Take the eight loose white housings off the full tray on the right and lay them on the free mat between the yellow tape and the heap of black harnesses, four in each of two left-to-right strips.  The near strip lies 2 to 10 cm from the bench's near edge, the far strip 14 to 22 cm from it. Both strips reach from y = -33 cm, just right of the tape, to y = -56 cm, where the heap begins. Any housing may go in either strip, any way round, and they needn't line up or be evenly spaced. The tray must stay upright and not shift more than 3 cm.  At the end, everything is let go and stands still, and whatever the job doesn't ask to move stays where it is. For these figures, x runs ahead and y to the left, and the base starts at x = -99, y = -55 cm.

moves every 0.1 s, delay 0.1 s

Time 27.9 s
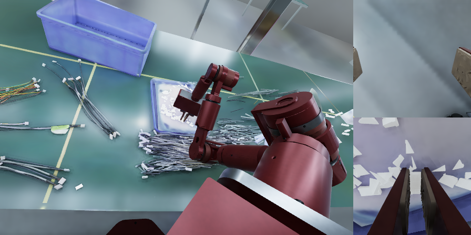C549 R557652368500600500596500473008e563626316 L372702207460585534566501575074e451632131 E448562

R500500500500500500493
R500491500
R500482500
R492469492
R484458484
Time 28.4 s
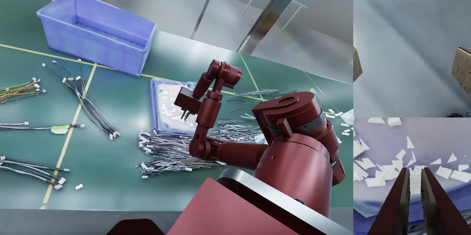C549 R555644366500600499596500473008e562625320 L372702207460585534566501575074e451632131 E448562

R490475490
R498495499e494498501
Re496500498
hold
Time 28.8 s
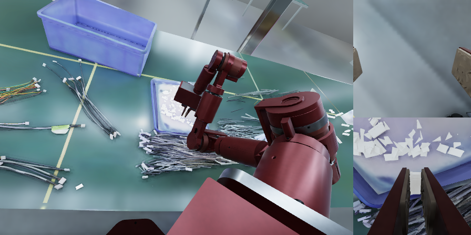C549 R553638364500600499596499473008e559623324 L372702207460585534566501575074e451632131 E448562

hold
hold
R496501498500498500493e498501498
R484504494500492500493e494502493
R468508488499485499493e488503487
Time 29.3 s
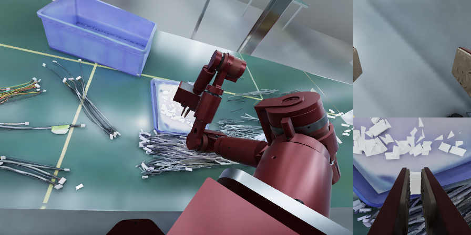C549 R551638363500600499597500476008e558623323 L372702207460585534566501575074e451632131 E448562

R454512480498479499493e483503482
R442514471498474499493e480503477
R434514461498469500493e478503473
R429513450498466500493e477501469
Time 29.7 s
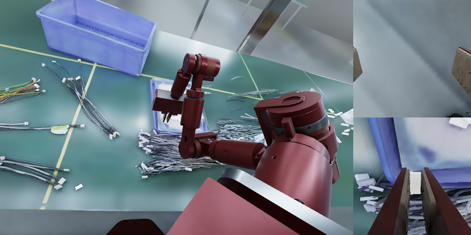C549 R526644350502600497598498517008e550624312 L372702207460585534566501576074e451632131 E448562

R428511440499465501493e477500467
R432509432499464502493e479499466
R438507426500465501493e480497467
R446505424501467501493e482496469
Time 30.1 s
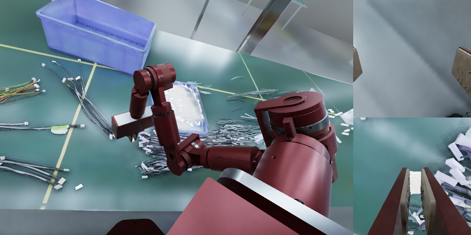C549 R496648322503600498575499566008e541624299 L372702207460585534566501576074e451632131 E448562

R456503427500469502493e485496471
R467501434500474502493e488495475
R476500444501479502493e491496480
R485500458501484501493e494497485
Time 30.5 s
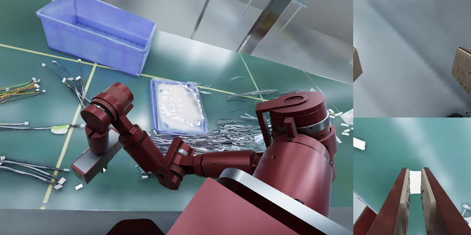C549 R481649293501600499543500590008e535622289 L372702207460585534566501576074e451632131 E448562

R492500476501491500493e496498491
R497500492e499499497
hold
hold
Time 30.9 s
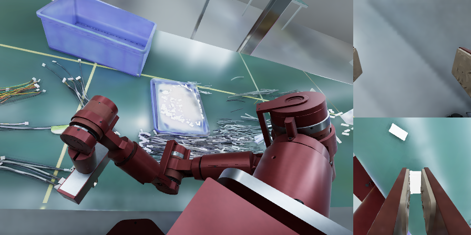C549 R479649287501600500536500593008e534621285 L372702207460585534566501576074e451632131 E448562

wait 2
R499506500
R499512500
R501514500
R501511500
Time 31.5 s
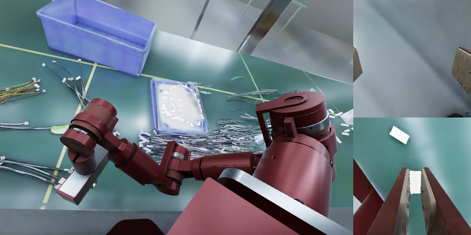C549 R478652287500600500535500594008e535622285 L372702207460585534566501576074e451632131 E448562

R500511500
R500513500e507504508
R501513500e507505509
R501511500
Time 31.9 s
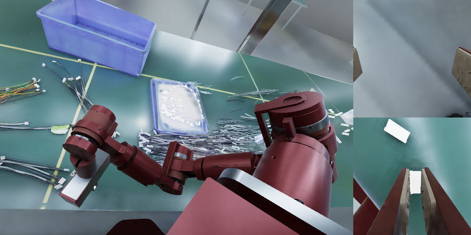C549 R479658287500600500535500594008e538624286 L372702207460585534566501576074e451632131 E448562

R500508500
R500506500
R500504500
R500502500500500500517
